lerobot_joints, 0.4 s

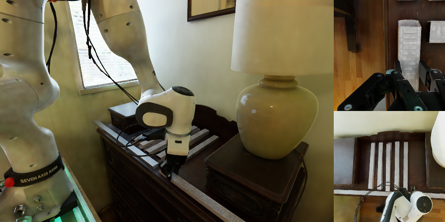R joints -43 15 11 -149 12 160 47, 362 -204 13, 1 14 -99, 100 1 1, 32. Camera 5 -563 463, 64 69 -35, 73 -68 -1
{"j1.pos": -42.8, "j2.pos": 15.5, "j3.pos": 11.0, "j4.pos": -148.8, "j5.pos": 12.2, "j6.pos": 159.9, "j7.pos": 46.7, "grip.pos": 36}

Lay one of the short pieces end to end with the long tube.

{"j1.pos": -43.3, "j2.pos": 14.6, "j3.pos": 11.5, "j4.pos": -149.5, "j5.pos": 12.6, "j6.pos": 159.4, "j7.pos": 46.5, "grip.pos": 0}
